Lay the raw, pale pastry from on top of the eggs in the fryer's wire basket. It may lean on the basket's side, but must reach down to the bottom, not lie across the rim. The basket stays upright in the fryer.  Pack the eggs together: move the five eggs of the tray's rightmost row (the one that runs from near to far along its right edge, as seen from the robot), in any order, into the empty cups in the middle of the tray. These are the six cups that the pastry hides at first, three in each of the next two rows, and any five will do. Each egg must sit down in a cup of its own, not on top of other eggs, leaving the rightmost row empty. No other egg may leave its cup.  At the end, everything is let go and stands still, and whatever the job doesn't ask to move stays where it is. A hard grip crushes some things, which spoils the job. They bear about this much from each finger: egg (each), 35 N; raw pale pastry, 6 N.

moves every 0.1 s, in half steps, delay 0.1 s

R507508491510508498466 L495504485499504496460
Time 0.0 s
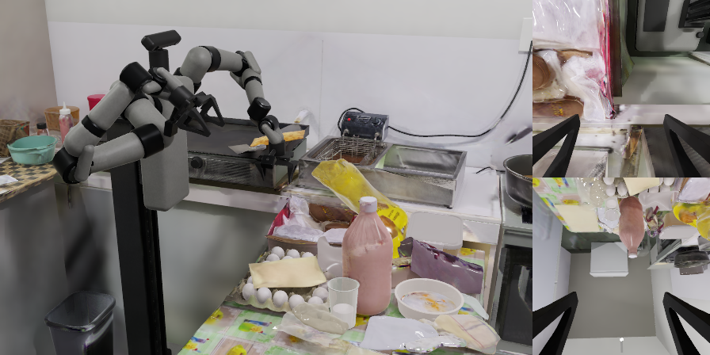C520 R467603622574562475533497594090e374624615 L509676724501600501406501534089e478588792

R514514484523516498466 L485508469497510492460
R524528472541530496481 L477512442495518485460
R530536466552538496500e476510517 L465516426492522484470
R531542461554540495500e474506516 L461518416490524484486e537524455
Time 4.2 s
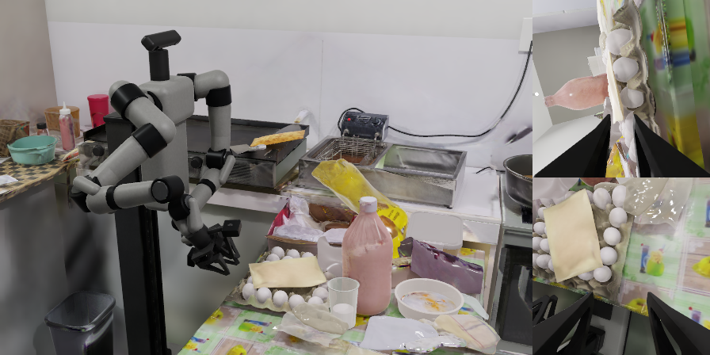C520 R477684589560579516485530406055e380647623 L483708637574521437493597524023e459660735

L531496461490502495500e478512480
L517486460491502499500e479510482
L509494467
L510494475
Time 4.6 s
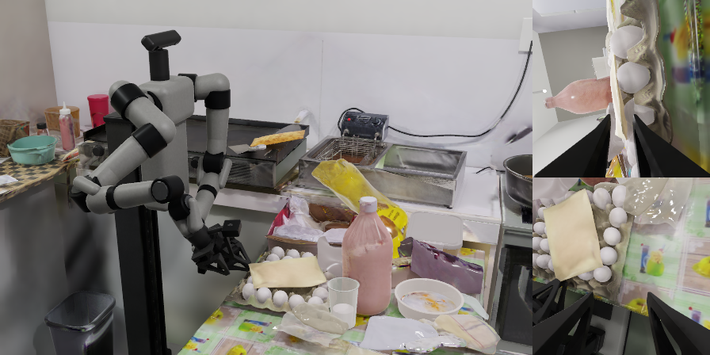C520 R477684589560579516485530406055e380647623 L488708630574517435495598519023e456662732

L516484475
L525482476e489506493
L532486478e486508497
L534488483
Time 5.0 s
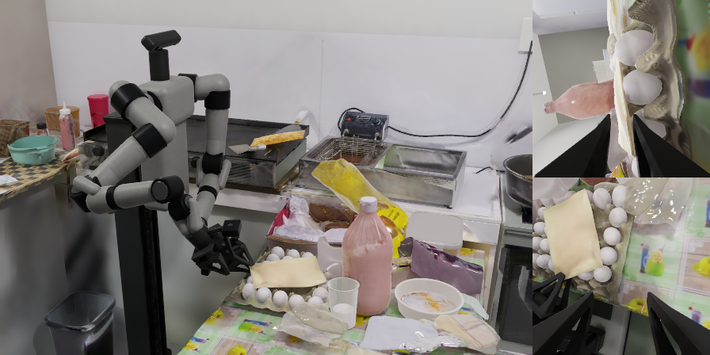C520 R477684589560579516485530406055e380647623 L495706627575516436496598519023e455662729

L530486478
L533484480
L534484483
L519490489e492504495
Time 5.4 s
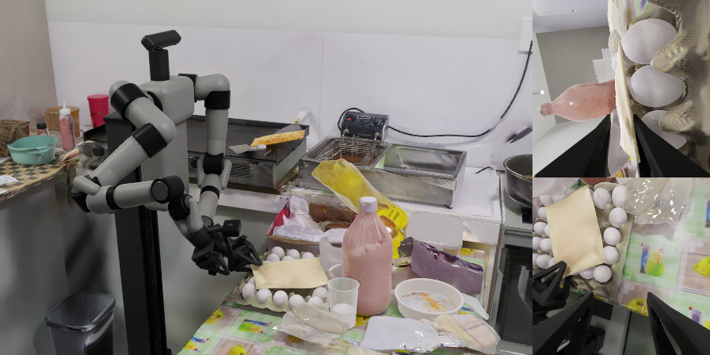C520 R477684589560579516485530406055e380647623 L498705624574517435494598519023e456662728

L509494495e487506500
L501494497
L498494494
L499492496
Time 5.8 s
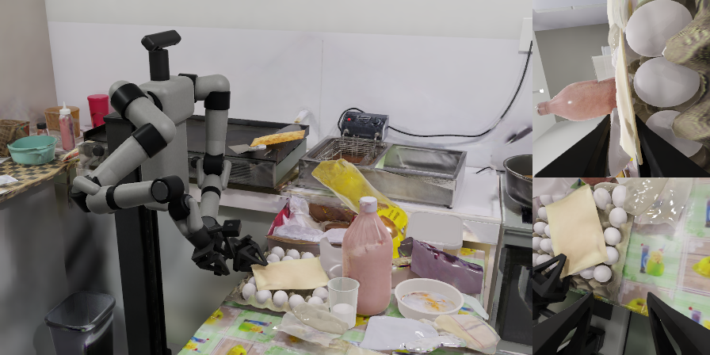C520 R477684589560579516485530406055e380647623 L500704624575517436494598519023e455662728

L499494496
L499494496
hold
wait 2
L502498499500500500487
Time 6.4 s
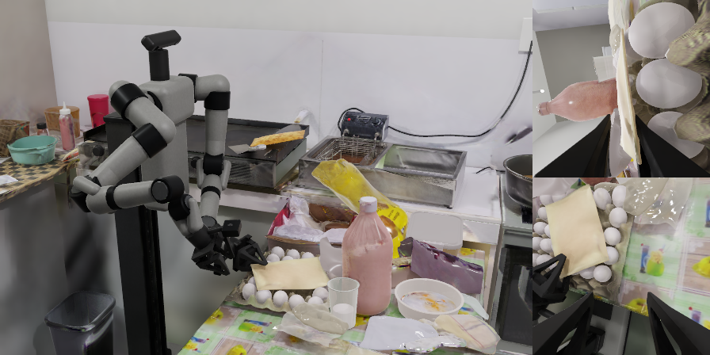C520 R477684589560579516485530406055e380647623 L500704624575517436494598519023e455662728

L502500499500500500487
L503496497499500496494
L503494497495500493500
L501486496490502491500e476512498
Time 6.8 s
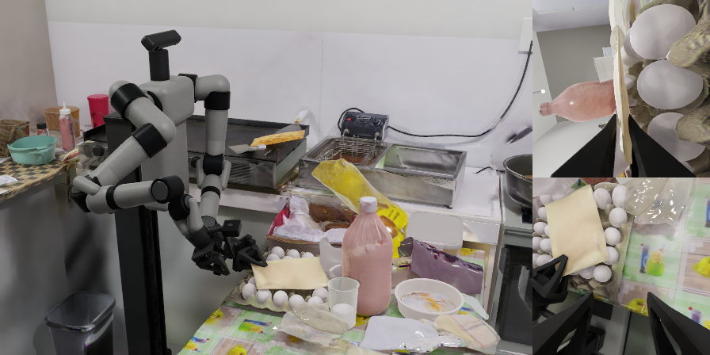C520 R477684589560579516485530406055e380647623 L499703623574515434496598518011e454662728

L504484499489502487500e472514499
L501476502488500490500
L497468497488500490500
L501462497493500492500
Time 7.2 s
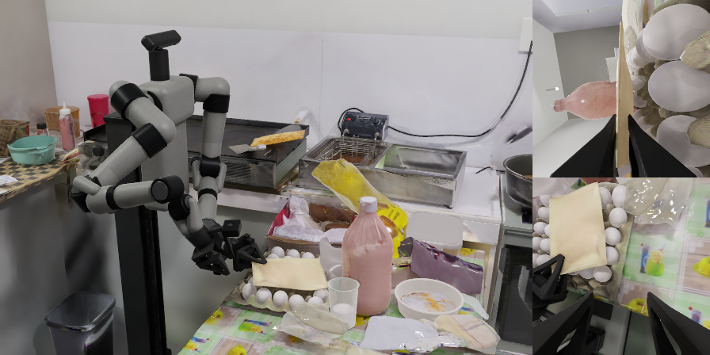C520 R477684589560579516485530406055e380647623 L500699623574504433504599510011e451664728

L502462499496500495500
L503478503e488508513
L504494505e488506507
L501508504
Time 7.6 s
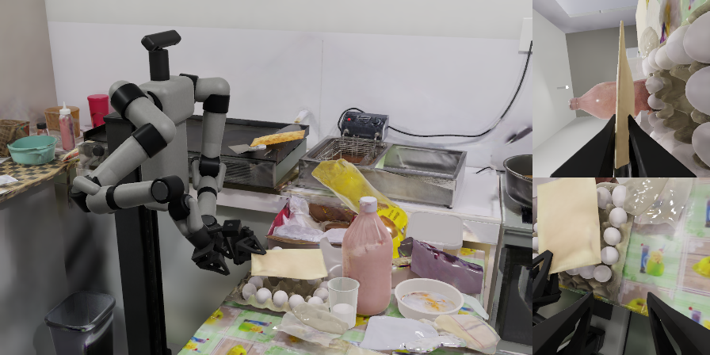C520 R477684589560579516485530406055e380647623 L500694622574500433507599508011e451664729

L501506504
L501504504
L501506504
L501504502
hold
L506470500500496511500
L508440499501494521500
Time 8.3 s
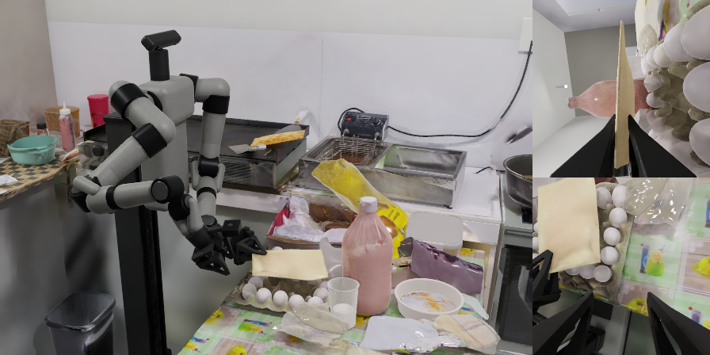C520 R477684589560579516485530406055e380647623 L500695623575505434502599510011e451664730

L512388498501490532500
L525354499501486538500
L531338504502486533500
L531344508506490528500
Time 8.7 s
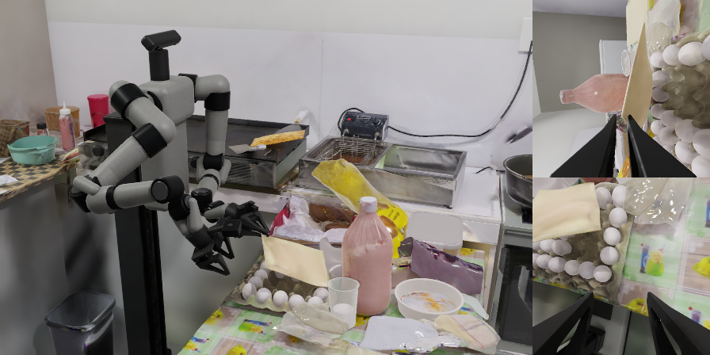C520 R477684589560579516485530406055e380647623 L503669623576527441474596512011e459660733

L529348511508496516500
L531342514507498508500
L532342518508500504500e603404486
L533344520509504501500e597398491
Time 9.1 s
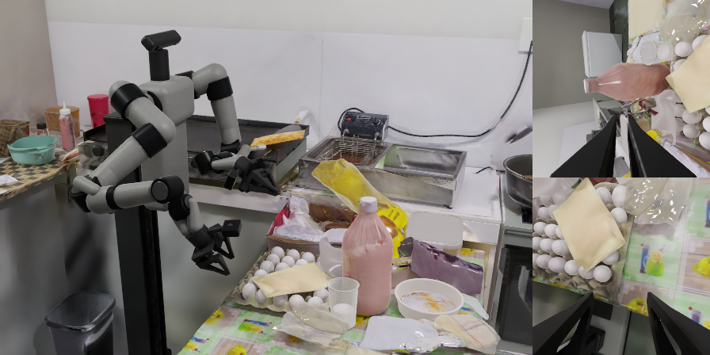C520 R477684589560579516485530406055e380647623 L509641626573541445463591518011e476647730

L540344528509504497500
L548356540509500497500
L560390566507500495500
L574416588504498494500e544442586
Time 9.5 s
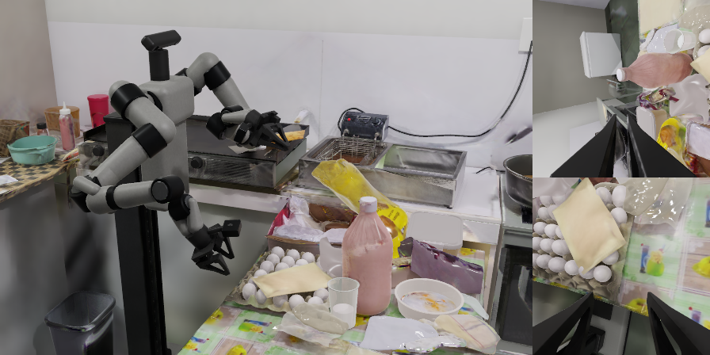C520 R477684589560579516485530406055e380647623 L520609637572542445464590523011e490631738

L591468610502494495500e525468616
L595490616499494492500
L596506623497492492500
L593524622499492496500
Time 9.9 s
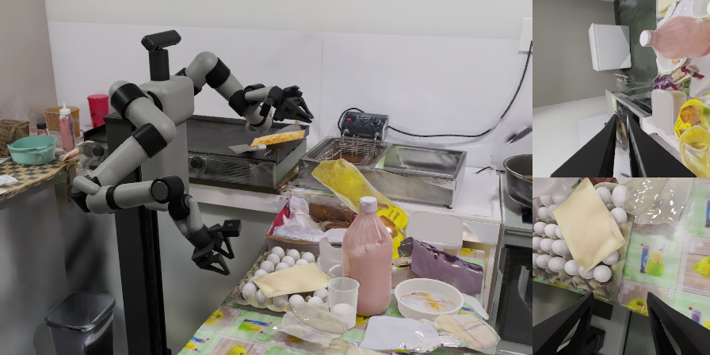C520 R477684589560579516485530406055e380647623 L537604657576537447468593519011e492627756

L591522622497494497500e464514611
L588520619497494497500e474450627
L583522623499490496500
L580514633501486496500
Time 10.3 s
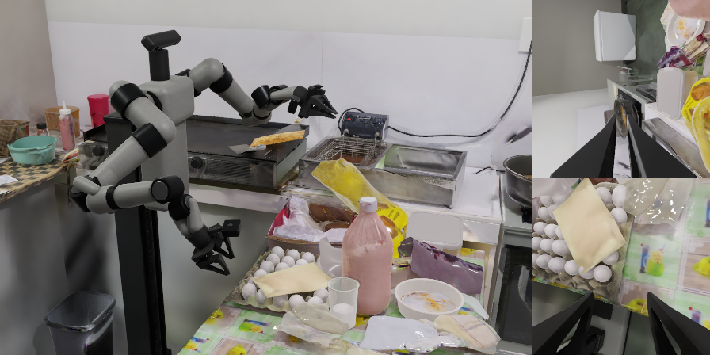C520 R477684589560579516485530406055e380647623 L558608685580534450469594513011e484619782

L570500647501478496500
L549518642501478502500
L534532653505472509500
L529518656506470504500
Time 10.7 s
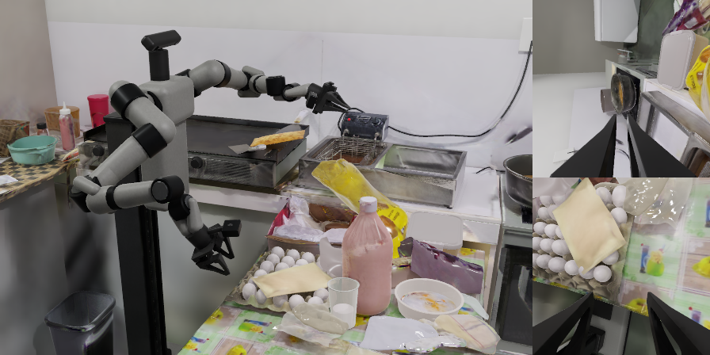C520 R477684589560579516485530406055e380647623 L567609710586533462467594505011e476597797

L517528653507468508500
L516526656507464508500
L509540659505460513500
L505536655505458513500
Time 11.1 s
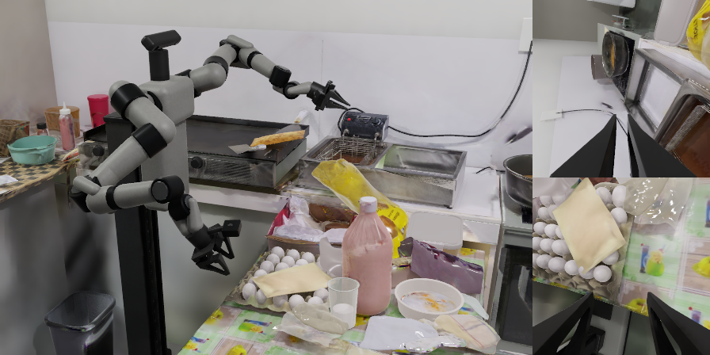C520 R477684589560579516485530406055e380647623 L569618744589543488456590498011e465573800

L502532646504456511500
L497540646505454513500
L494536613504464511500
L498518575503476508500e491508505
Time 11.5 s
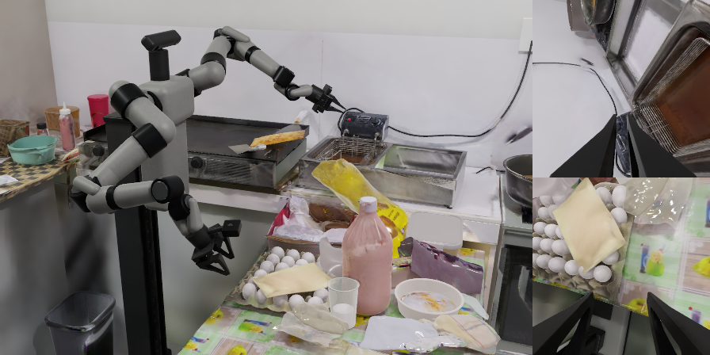C520 R477684589560579516485530406055e380647623 L569626768586551511451586488011e462568800

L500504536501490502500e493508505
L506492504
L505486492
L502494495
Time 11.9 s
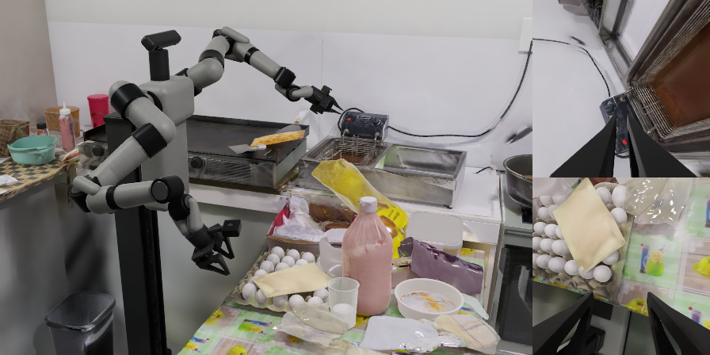C520 R477684589560579516485530406055e380647623 L568628774584552517450585486011e461568800

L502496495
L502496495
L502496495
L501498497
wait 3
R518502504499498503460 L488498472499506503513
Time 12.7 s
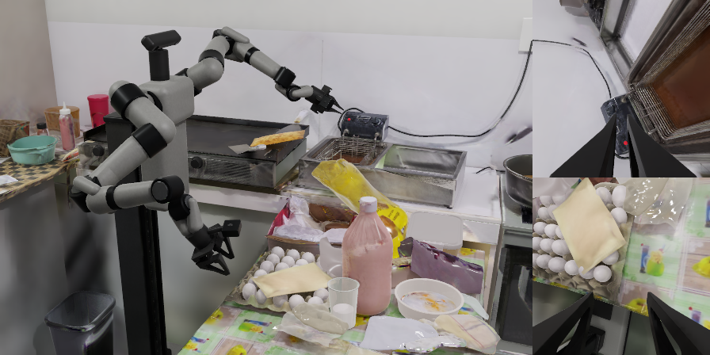C520 R477684589560579516485530406055e381647622 L569627773584552516450585486011e461568800

R539506507497498503460 L474498446499514503513
R573506508494496502465 L451494407498526505508
R592506501492496503485 L440492388498532507500
R601504504494496502500e584480463 L434496377499536509500
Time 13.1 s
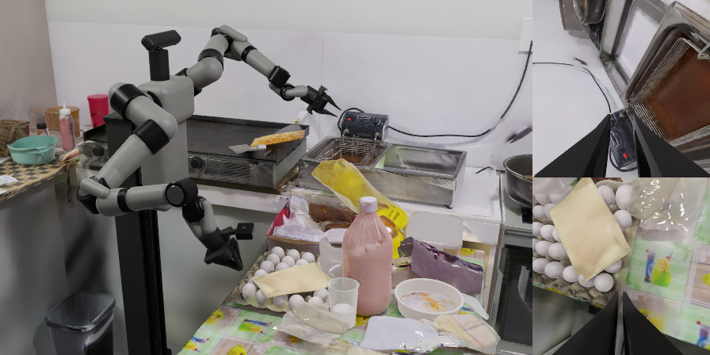C520 R488689593555582517487528405000e390646618 L561625754584554499446584493023e459568800

R603498501492498503505e588476466 L435502379501534508500
R605498502492496503505 L435508373503534509500
R608498505494496500505 L439498362506536506500
R605506502493498498505 L442500368512536504500
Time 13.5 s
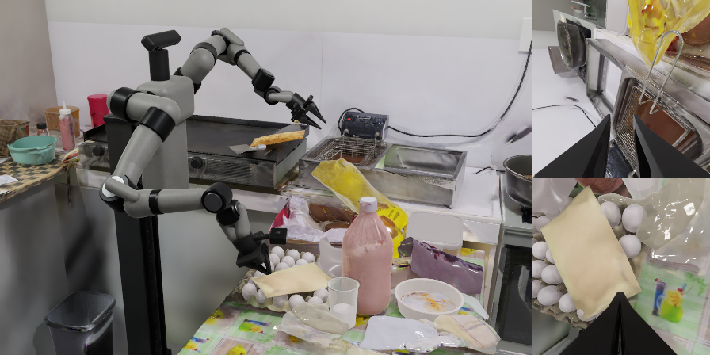C520 R507693594550585515489524404000e408642614 L547629729577561481440580511023e461571799

R603514509495498498505 L432522371516534509500
R598528513497498497505 L432530371519534510500
R595536515499498496505 L432532371518534508500
R572528516501498497505 L446526403512526509500
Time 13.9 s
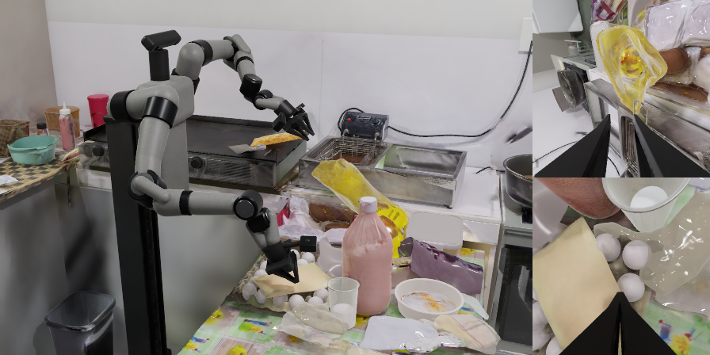C520 R524701595550586513488521403000e424640615 L533635704567568472441573535023e471574792

R553514517501498497505 L462520437509518507500e534486454
R533500509501498496505 L490508478507506502500e511476473
R517494507501498497505 L502496495
R506496504502498499505 L504496499
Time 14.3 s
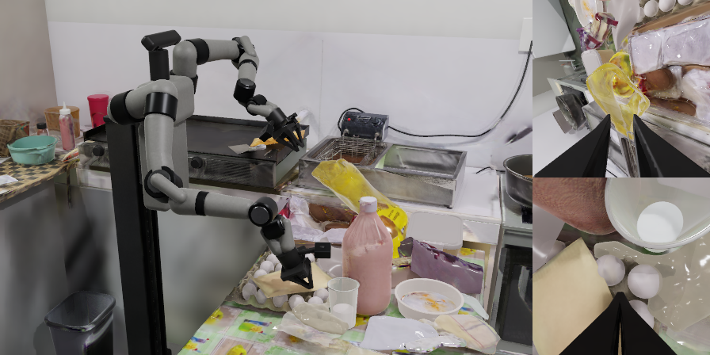C520 R530704596551585513489522403000e432639618 L527638696562573470441568544023e477574786

R506496506500498500505
R506496506499498498505
R506496504499498498505
R503498503500498500505
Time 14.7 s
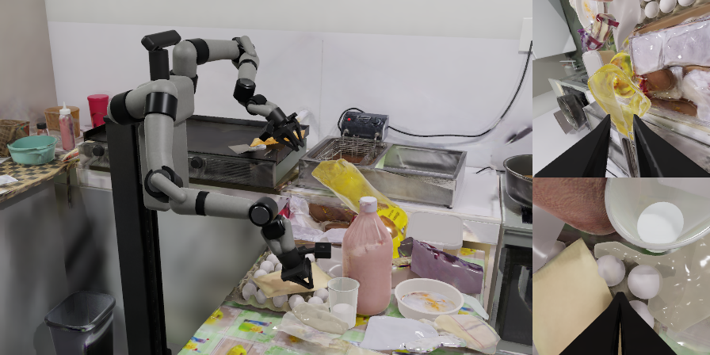C520 R530704596550585513489522403000e432639618 L527638696562573470441568544023e477574786

R503498503500500500505
R505496502499500498505
R502498499500500500505
R500500500500500500505
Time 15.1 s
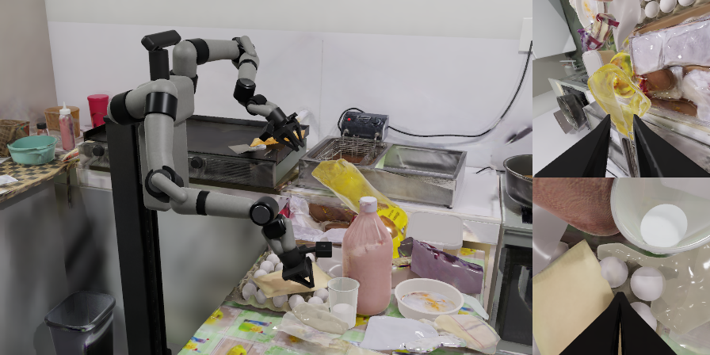C520 R531703597551585514490522403000e433639618 L527638696562573470441568543023e477574786

R499498498500500500505
R499500498500500500505
R499500498500500500505
R504514499500500500505
R511528500500500500505
R509532507500500500505
R509528514502498499505
R501520515502500499505
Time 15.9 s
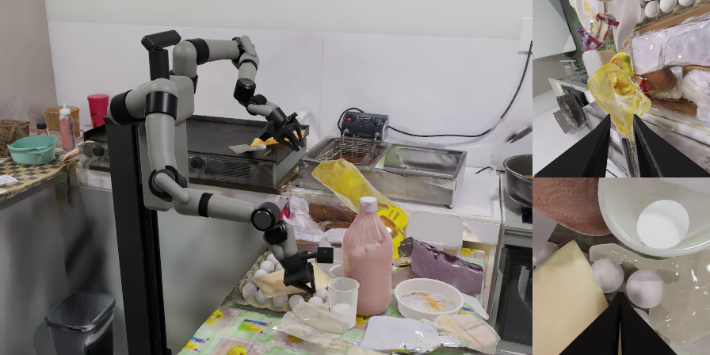C520 R533708597551585513490521403000e434639620 L527638696562573470441568543023e477574786

R492516518503500501505
R489508523502500499505
R484510521501500502505
R480512520501500504505
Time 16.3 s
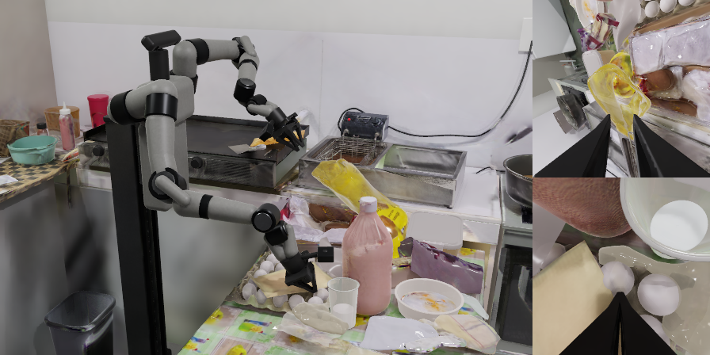C520 R533709602552584514491522403000e433641621 L527638696562573470441568543023e477574786

R477510513501500502505
R476512511503502501505
R473514508501502504505
R479514506501502504505
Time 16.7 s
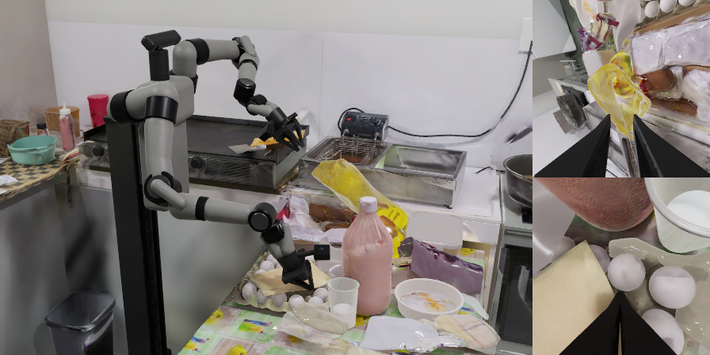C520 R530709604552584514491521403000e430644621 L527638696562573470441568543023e477574786

R486510503501500504505
R492506501501500502505
R492506501501500502505
R494506500503500501505
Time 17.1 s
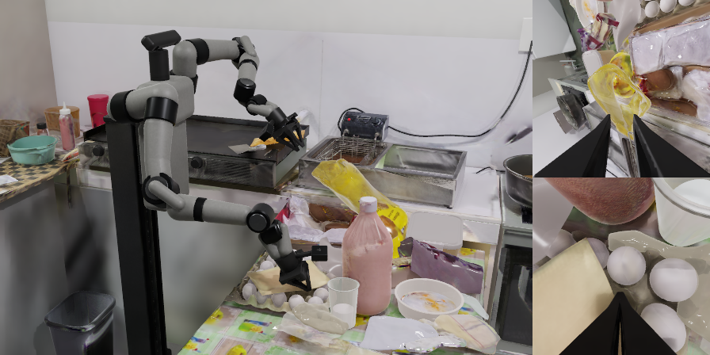C520 R529710604552584513491521403000e429644621 L527638696562573470441568543023e477574786

R494504500503500501505
R494504502501500502505
R496504501501500502505
R498502501503500501505
R498502501500500500505
R494502506500500500505
R489508510500500500505
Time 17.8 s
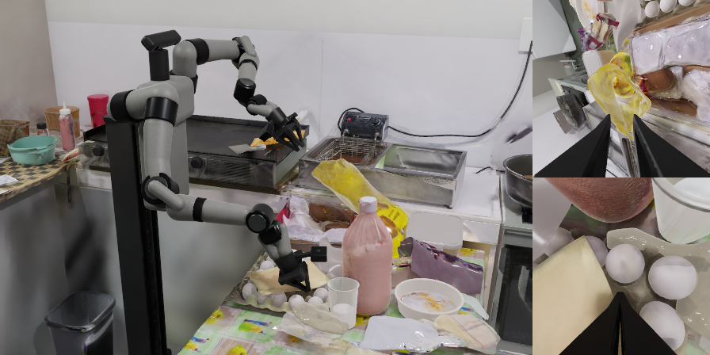C520 R528710605552584514491522403000e428645621 L527638696562573470441568543023e477574786

R485510516501500502505
R481508513501502502505
R482506515500502500505
R482506515498500501505
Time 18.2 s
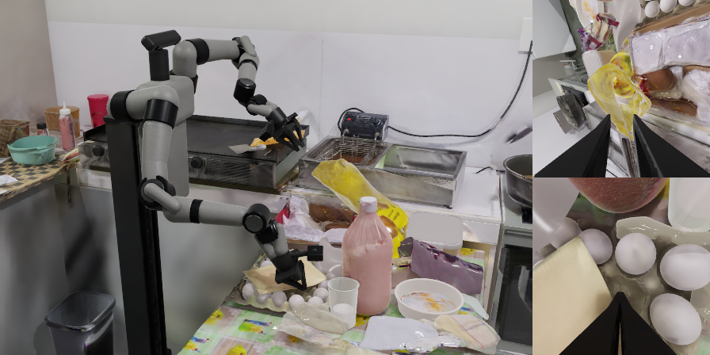C520 R525711608552584514491522403000e425647622 L527638696562573470441568543023e477574786

R483504517498500501505
R486502516500500500505
R490502508500500500505
R494504502501502502505
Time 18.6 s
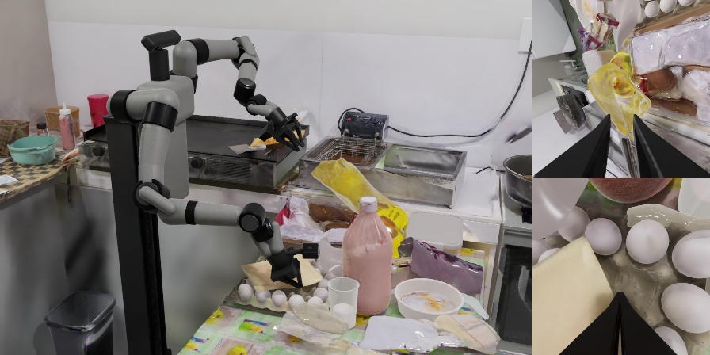C520 R523712610552584515491522403000e422649622 L527638696562573470441568543023e477574786

R497502497501502502505
R499500498500502500505
R502500499499500498505
R501500497498500501505
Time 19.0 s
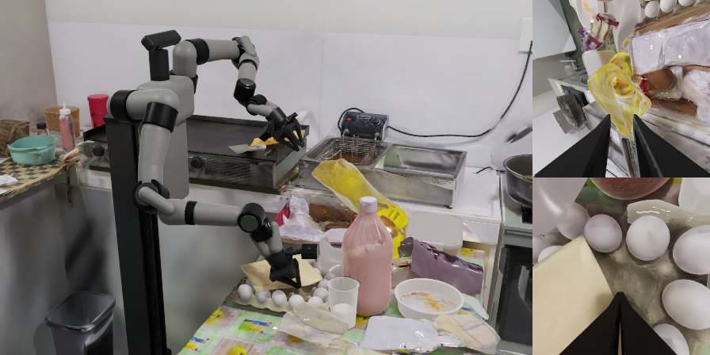C520 R523712610551585514490522403000e422649622 L527638696562573470441568543023e477574786

R500500500498500501505
R504496499499500498505
R501500497500500500505
R500500500500500500505
R505490496499500498505 L487508477503506501500
R507484495500500500505 L475516454506512504500
R505464490500500500505 L453526417511524507500
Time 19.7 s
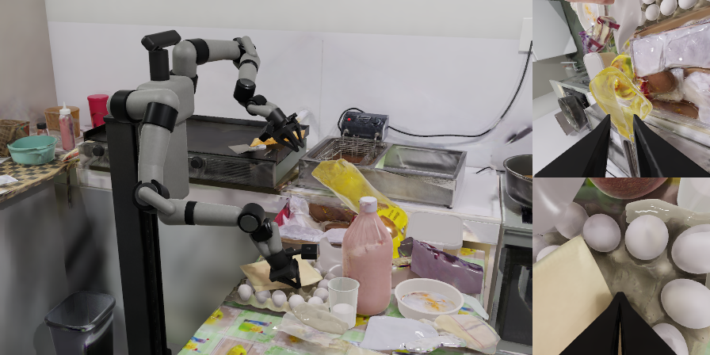C520 R522712610551585514490522403000e421649622 L525639691560573468443568546023e480575781

R504446488500500500505 L439536397518530508500e555498410
R487430477499500496540 L430538383518534508500e554496391
R464430466497500497540 L429536381516534509500
R436440457497502499540 L426548389515530507500
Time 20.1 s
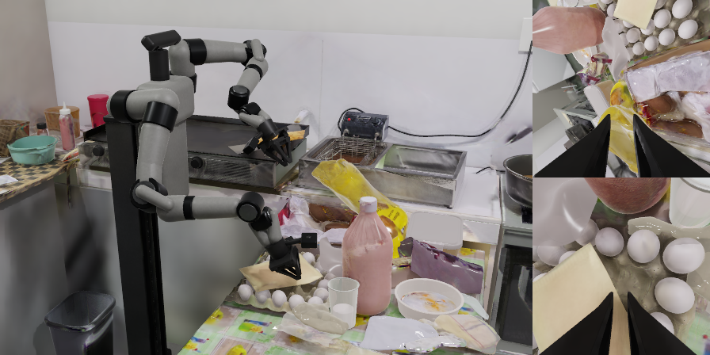C520 R521697606553583514491522403034e417647619 L514646669549580465451558565023e490576763

R415458465503502501522 L421558394513528506500
R405470466504504501510 L413570408508520504500
R401478468504504499500 L416580422504512499500
R397488474506502498500 L408596435499508498500
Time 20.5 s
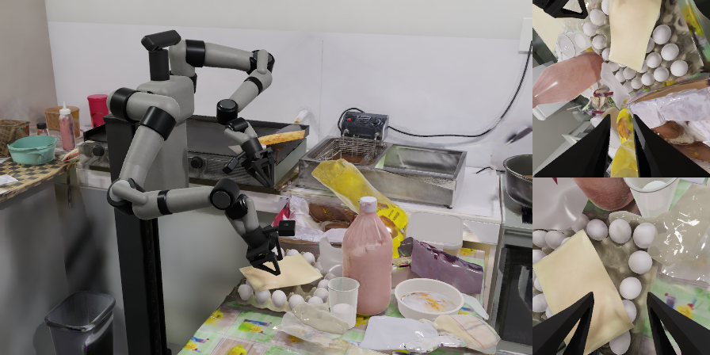C520 R504688597556582513487524404055e402646617 L499659651543583465459553574023e495586741

R394494477508502499500 L409594437494504494500
R398492477508502497500 L411598443489498493500
R401488479508502497500e409478514 L409600442487496492500
R424496489506502498500e431478510 L416596445477492485500
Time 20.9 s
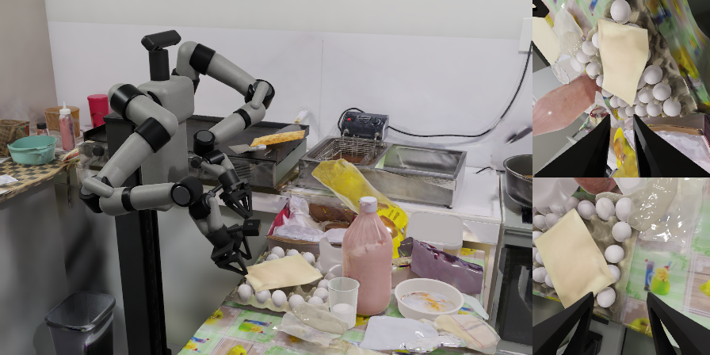C520 R483684590559579514485528405055e386645618 L484679640550577461462560570023e491609722

R449500495504500501500 L423594447468488477500
R479502507 L441582460461484476500
R494498502 L457568469461482474500
R501498504 L468562477463480473500
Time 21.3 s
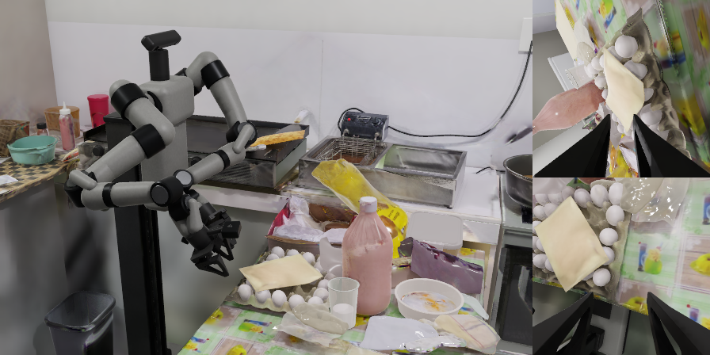C520 R476684589559580515484529406055e378642620 L476694631570552450471583547023e474638715

R503496503 L469562479461480474500
R503496503 L469550486469486484500
R503496503 L468546499483492493500
L482526502493496498500
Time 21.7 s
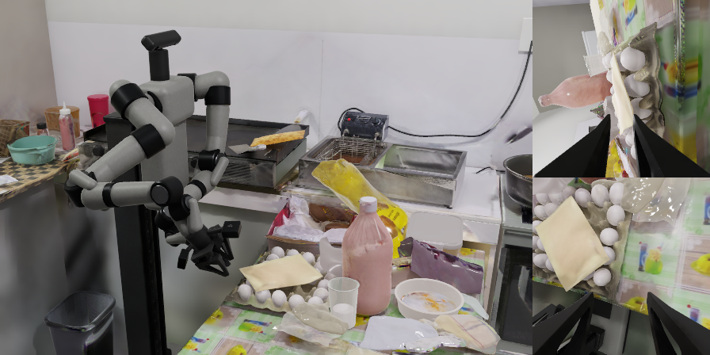C520 R476684589559579515484530406055e378642620 L473702627582528449483596524023e454657717

L489514504
L492502501
L494500500
L496500499
L496500499
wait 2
L525510506499506498500
L551522511497512499500
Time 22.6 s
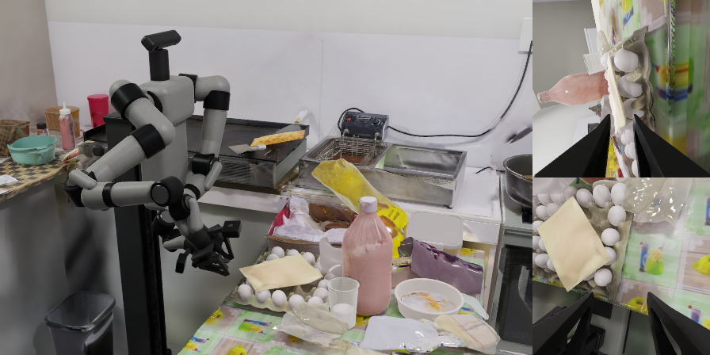C520 R476684589559579516485530406055e378642619 L472705627581528448481595523023e450659719

L564520507498508494500
L562510495497502492500e507504508
L548500480495496493500e489504487
L543504482497492492500
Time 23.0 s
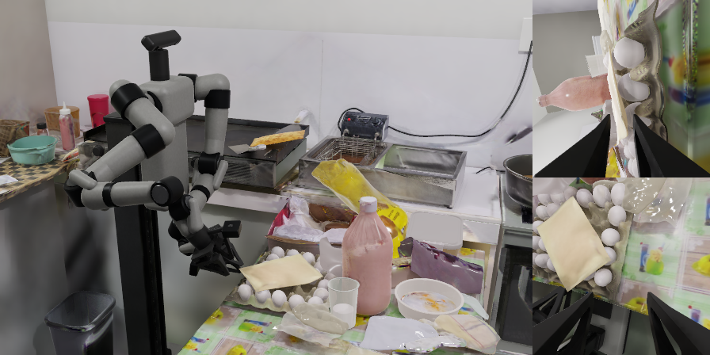C520 R476684589559579516485530406055e378642619 L486707626581522446487597521023e453660721

L532504482500490494500
L529496481498488494500
L521492482497492497500
L514494486497494499500
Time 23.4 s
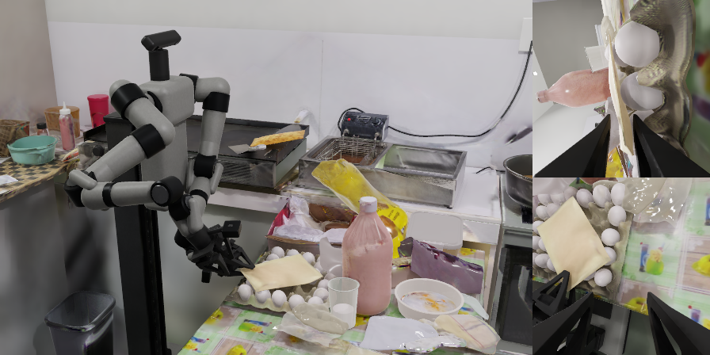C520 R476684589559579516485530406055e378642619 L493707623586518452490597520023e449660715

L512496491e491498486
L509498495
L503500497
hold
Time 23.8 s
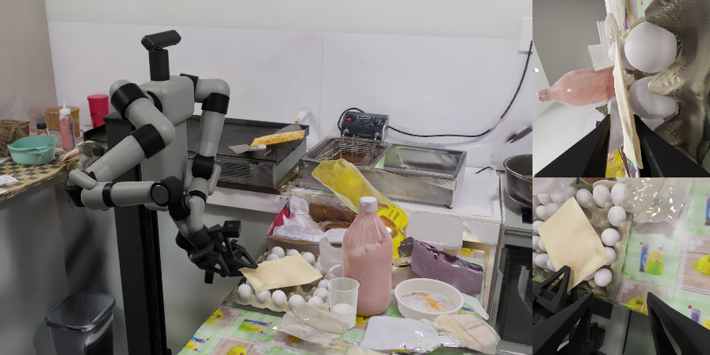C520 R476684589559579516485530406055e378642619 L494706622586517452491598519023e448660714

hold
hold
hold
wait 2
L502500499500498500487
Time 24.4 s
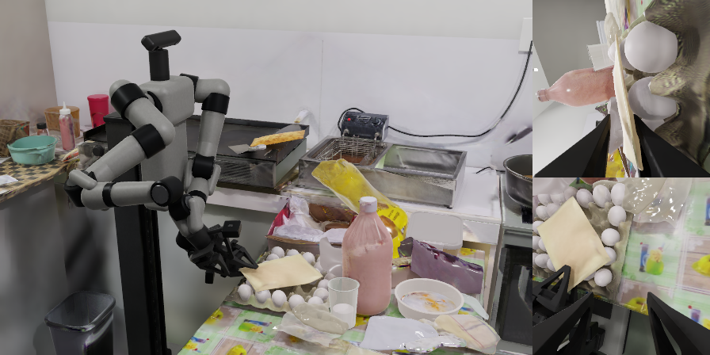C520 R476684589559579516485530406055e378642619 L494706622586518452491598519023e448659713

L504500499500498500487
L503496501499502496493
L501492504496506495500
L501488515495512491500
